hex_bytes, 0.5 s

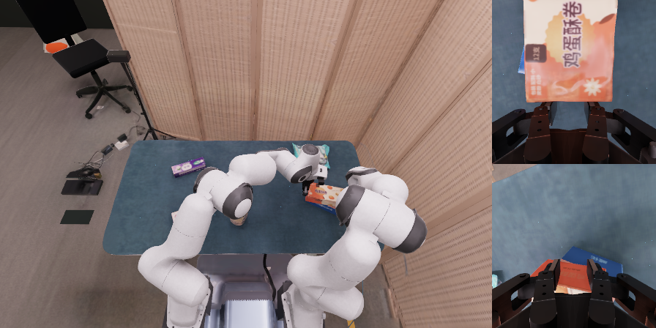R 574 1150 575, -8 94 33, -19 31 -93, 33. L 335 1152 636, 14 99 -4, -20 -1 -98, 34. Camera 1243, 2 82 57, 100 -2 0

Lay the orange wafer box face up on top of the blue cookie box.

8FD7F07A68007F27FB2326F87FD7AA80A7F67F320E
